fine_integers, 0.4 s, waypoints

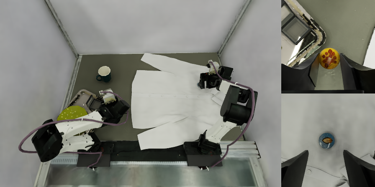R 415 -387 71, 72 19 -66, 24 -97 -2, 73. L 233 218 98, 80 30 -52, 37 -93 2, 42. Camera -176 13 949, 50 3 -86, 1 -100 -3
41500,-38653,7084,-27429,-3187,-12300,7345,23279,21760,9824,-25519,-4964,-14430,4247

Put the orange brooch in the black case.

41812,-38534,8097,-27266,-3348,-12645,7410,22774,29028,9161,-23827,-7084,-13701,0
